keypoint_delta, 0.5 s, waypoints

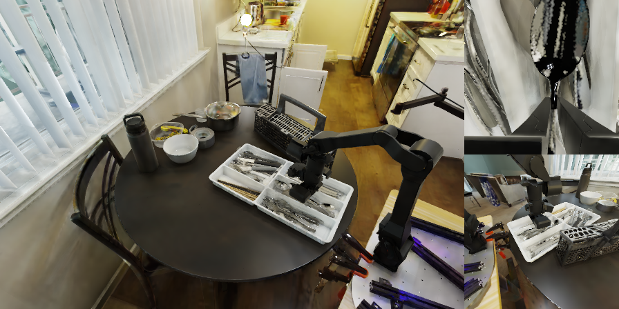R 270 680 566, 2 100 -3, 71 1 70, 5. Camera 733, -1 64 77, 100 2 0

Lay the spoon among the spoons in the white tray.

R493497506504501503497501496
